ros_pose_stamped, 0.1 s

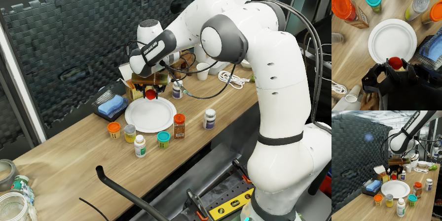R 639 7 86, 1 0 -100, 63 78 1, 44. Camera -209 529 995, 58 -41 -71, -58 -82 0
pose: {position: {x: 0.6386, y: 0.0074, z: 0.0863}, orientation: {x: 0.334, y: 0.943, z: 0.003, w: 0.003}}
gripper: {position: 0.0442}

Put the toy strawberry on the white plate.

pose: {position: {x: 0.6454, y: -0.0037, z: 0.0557}, orientation: {x: 0.318, y: 0.948, z: 0.000, w: -0.006}}
gripper: {position: 0.0037}
